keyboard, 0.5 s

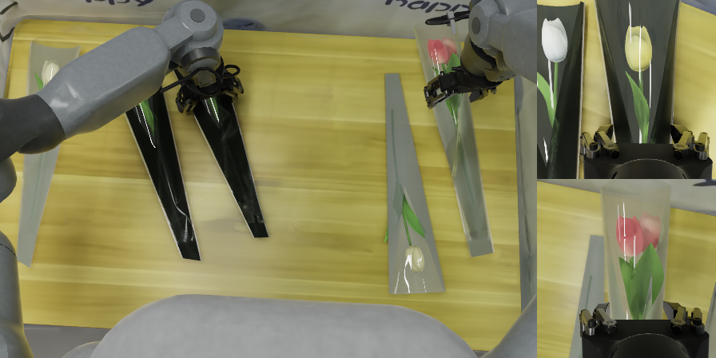R 327 1029 392, 1 100 1, 99 -1 15, 75. L -109 1112 414, -1 100 -1, 94 1 33, 78. Camera 1122, 0 97 24, 100 0 0

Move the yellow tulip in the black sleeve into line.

R> x2 L> d11 r59 s33 x3
